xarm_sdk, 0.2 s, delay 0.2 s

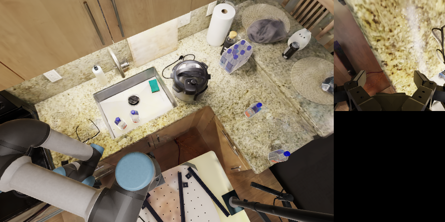R 235 307 222, 24 -27 -93, 91 -28 31, 85. Camera -81 -73 1458, 33 -15 -93, -41 -91 0
arm.set_servo_cartesian([235.3, 307.2, 222.0, 161.4, 10.0, 69.5])
arm.set_gripper_position(848)

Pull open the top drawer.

arm.set_servo_cartesian([135.7, 358.0, 223.4, 151.6, 15.5, 85.1])
arm.set_gripper_position(850)
